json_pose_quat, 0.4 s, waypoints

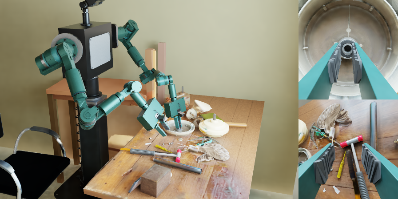R 501 -222 164, 56 24 -80, -8 -94 -33, 40. L 481 132 38, 23 -9 -97, -37 -93 0, 16. Camera 943 -1675 890, -32 88 -34, 94 34 0
{"right": {"position": [0.501, -0.222, 0.164], "rotation": [0.151, -0.944, 0.087, -0.281], "gripper": 0.040}, "left": {"position": [0.481, 0.132, 0.038], "rotation": [0.024, 0.974, -0.187, 0.124], "gripper": 0.016}}

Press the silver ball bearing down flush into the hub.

{"right": {"position": [0.502, -0.222, 0.165], "rotation": [0.151, -0.944, 0.085, -0.281]}, "left": {"position": [0.483, 0.131, 0.037], "rotation": [0.024, 0.974, -0.191, 0.121]}}
